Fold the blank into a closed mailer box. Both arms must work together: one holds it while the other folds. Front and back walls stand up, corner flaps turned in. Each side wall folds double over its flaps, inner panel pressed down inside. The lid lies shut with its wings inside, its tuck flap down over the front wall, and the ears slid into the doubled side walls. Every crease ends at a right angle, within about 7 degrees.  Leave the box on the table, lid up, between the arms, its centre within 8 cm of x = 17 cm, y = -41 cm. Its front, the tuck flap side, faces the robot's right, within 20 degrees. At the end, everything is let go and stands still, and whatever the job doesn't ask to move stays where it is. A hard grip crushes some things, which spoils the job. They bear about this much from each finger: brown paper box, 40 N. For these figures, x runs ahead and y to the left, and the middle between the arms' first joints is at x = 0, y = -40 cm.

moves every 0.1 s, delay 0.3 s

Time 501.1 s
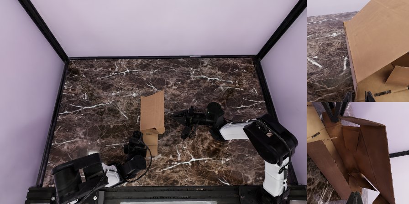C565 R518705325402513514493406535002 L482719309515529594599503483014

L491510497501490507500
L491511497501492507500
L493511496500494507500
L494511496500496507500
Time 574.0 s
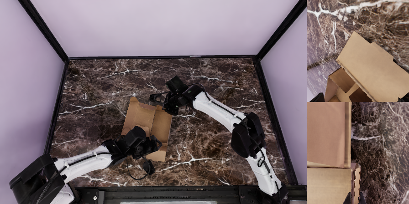C565 R509719342455589510524501597008 L498716293563577515426564480079

R503504497 L506472513500498497500
R504504497 L505477514
R503504497 L504481516
R503504496 L503487518
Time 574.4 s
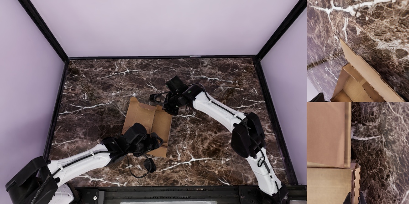C565 R509719342455589511524500597008 L500710295563576516427565480079

R503504496 L503492518
R503504497 L503498517
R503504497 L503504517
R504504497 L501507512497500503500
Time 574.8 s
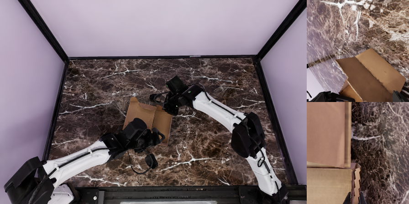C565 R509719342455589511524500597008 L501704299566573518429568480079

R504504497 L500508509497500503500
R503504497 L499505506498500502500
R503504496 L500505505
R504504497 L500505505
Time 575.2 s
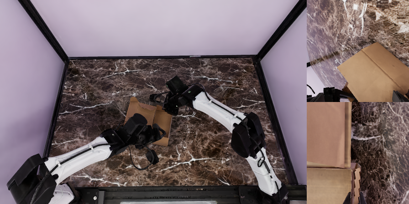C565 R509719342455589511524500597008 L502704302565573518429568480079

R504504497 L499505505
R504504497 L499504505
R504504497 L500503503
R503504497 L500501501
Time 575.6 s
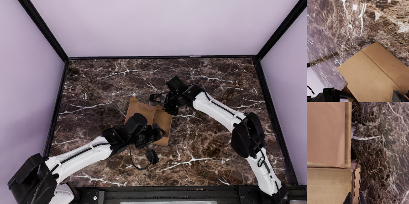C565 R509719342455589511524500597008 L502704302565574517429567480079

R504504497
R503504496
R503504496
R503504497
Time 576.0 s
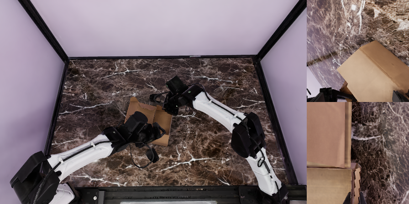C565 R509719342455589511524500597008 L501705303565575517428567479079

R504504497
R504504497
R504504497 L496497489
R504504497 L492494478
R503504497 L491494477494490502480
R503504497 L492495477488480505480
R504504497 L495497482482470507487
R504504497 L494501488479463509500
R503504497 L494498492478460509500
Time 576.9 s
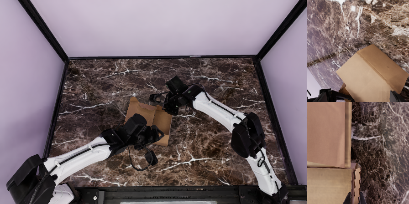C565 R509719342455589511524500597008 L501704298564575516429565475060

R503504497 L493500494478458510500
R504504497 L491509491475456512485
R503504497 L489516489473453513485
R504504497 L488519486472451514490
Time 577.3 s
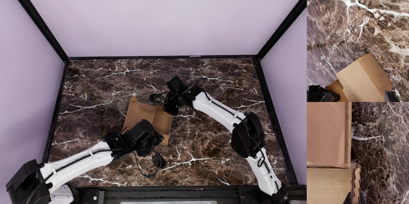C565 R509719342455589511524500597008 L502701294554582518437554444060

R504504497 L487518486472450514500
R504504497 L488516489480462511500
R503504497 L488515492488475509500
R503504497 L488512494495485506500
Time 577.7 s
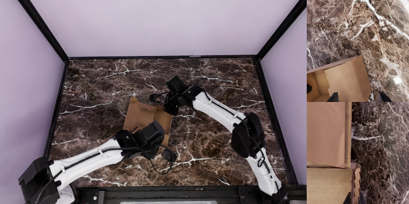C565 R509719342455589511524500597008 L502704291538591514462529412045

R504504497 L491507496498491505500
R504504497 L494505498500494504500
R503504497 L494505498500496504500
R504504497 L495505498501497503500
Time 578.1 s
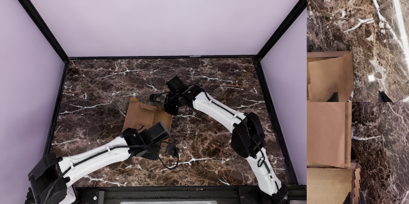C565 R509719342455589511524500597008 L501707289532594510478518404045

R504504497 L496505499501497503500
R504504497 L496504499501498503500
R504504497 L496504499
R503504497 L496504499
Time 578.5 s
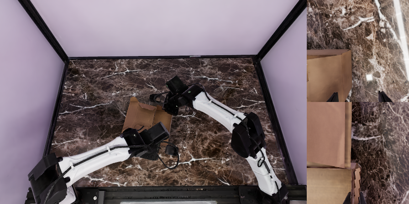C565 R509719342455589511524500597008 L500707289530595511480518404045

R504504497 L497503499
R504504497 L498502499
R503504497 L499502498
R503504497 L499502498
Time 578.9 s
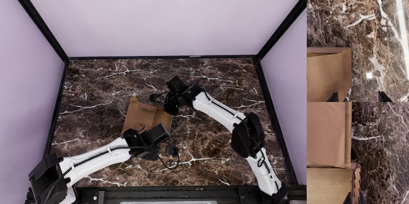C565 R509719342455589511524500597008 L500707289529595512481518404045

R504504497 L499502498
R504504497 L499502499
R503504496 L499502499
R503504497
R504504497
R504504497
R504504497
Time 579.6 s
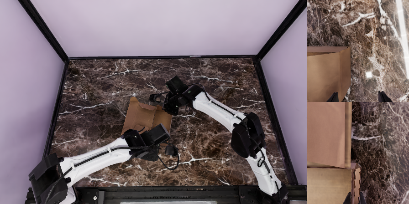C565 R509719342455589511524500597008 L499708289528595512481518403045

R503504496 L502502507
R503504497 L503504514
R504504497 L505506521
R504504497 L508504527
R504504497 L511501531502501496500
R504504497 L514499531503501494500
R503504497 L515501526503502494500
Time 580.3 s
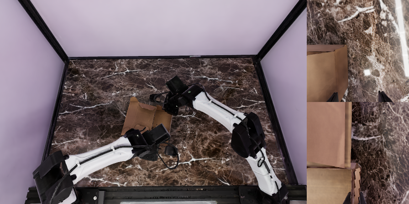C565 R509719342455589511524500597008 L498713290523597510481514403045

R503504497 L515504523503502494500
R503504497 L515503520503502494500
R504504497 L514502518503502493500
R504504497 L513500516503502493495
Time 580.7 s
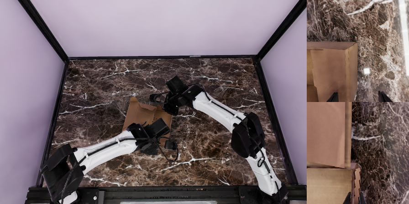C565 R509719342455589511524500597008 L498717296522597510481514403045

R504504497 L512501514502502493495
R504504497 L509500511502502494500
R503504497 L507499509501502495500
R503504497 L505497507501502496500
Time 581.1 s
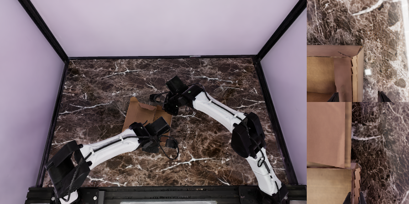C565 R509719342455589511524500597008 L500720298525596511481516403041

R504504497 L504497507501501497500
R504504497 L504497507501501497500
R503504497 L504497507501501497500
R504504497 L504497506
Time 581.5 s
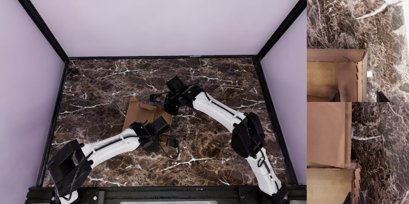C565 R509719342455589511524500597008 L501720299526596511481516403041

R504504497 L503498504
R503504496 L503498502
R503504497 L503498501
R504504497 L502498501
R504504497
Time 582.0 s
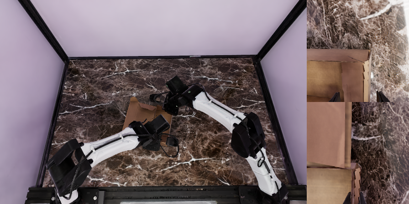C565 R509719342455589511524500597008 L501720300528595512481517403041

R503504497 L501498501
R504504497 L501498501
R504504497 L501498501
R503504496 L501498501
R504504497 L501498501
R504504497 L501498501
R503504497
R503504497
R504504497
R503504497
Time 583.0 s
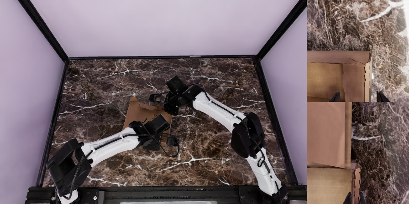C565 R509719342455589511524500597008 L502720301529595512480518404041

R504504497 L499504499
R504504497 L500508499
R503504497 L499510498498500501494
R504504497 L499512497496500501494
R504504497 L498511495493500502488
R503504497 L498507494491500501491
R503504497 L498503493490499502487
R504504497 L498501493489499502492
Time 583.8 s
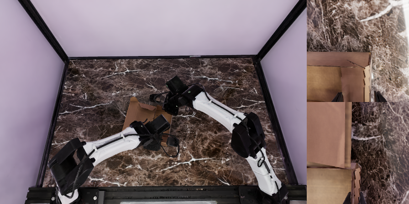C565 R509719342455589511524500597008 L502722300528596509480515403033

R504504497 L497500494490499502493
R504504497 L497500495491499502500
R504504497 L497500495493499501487
R503504497 L497500496495500501488
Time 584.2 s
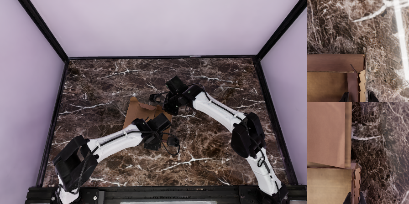C565 R509719342455589511524500597008 L502723299526597501480506402020

R504504496 L497500497496500501493
R504504497 L497500499
R504504497 L497500500
R504504497 L497501500
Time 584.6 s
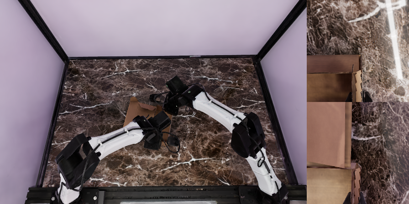C565 R509719342455589511524500597008 L502723298526597495480500402008

R503504497 L497501500
R504504497 L497501500
R503504497 L497501500
R504504497 L497501500
R504504497 L498501500
R503504497 L498501500
R504504497 L498501500
R504504497 L498501500
R504504497 L498501500
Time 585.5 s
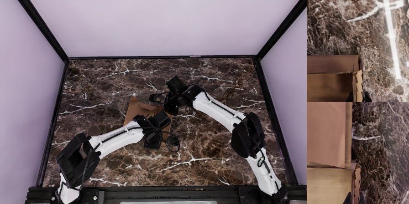C565 R509719342455589511524500597008 L502723297526596493480499402008

R504504497
R503504497
R504504497
R504504497
R503504497
R504504497
R503503497498500498526
R503503498498500498526
R500498498499499500519
R494481502501499504500
R493478502502499505500
R492477503502499505500
